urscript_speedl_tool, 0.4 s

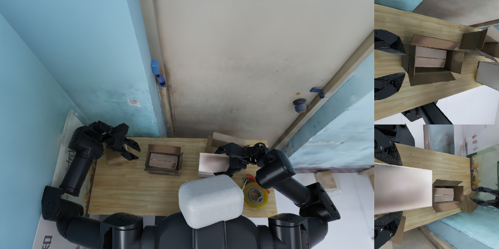R 114 1052 305, -66 75 7, 9 -2 100, 87. L -257 1120 376, 60 77 -19, -9 -17 -98, 37. Camera 1310, -1 90 43, 100 1 0

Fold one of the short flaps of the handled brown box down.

speedl(in_tool([-0.056, 0.123, -0.052, -0.23, -0.02, 0.03]), a=5) # right
rq_move(42) # right
speedl(in_tool([-0.001, 0.000, 0.000, 0.00, 0.00, 0.00]), a=5) # left
rq_move(155) # left
